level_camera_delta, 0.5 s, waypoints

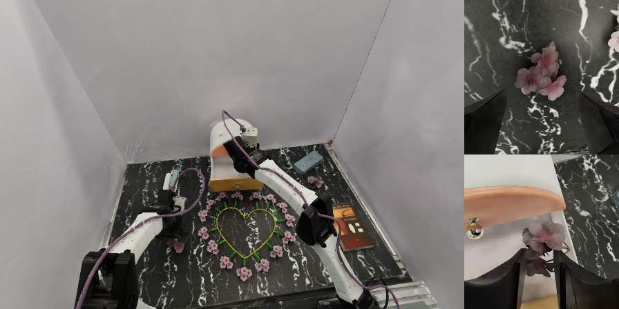R 55 686 637, 21 49 85, 98 -7 -20, 33. L -245 832 364, 1 95 30, 99 3 -14, 80. Camera 892, -2 72 70, 100 3 0

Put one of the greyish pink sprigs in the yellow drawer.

R497544504494499495496 L501539499491500500495
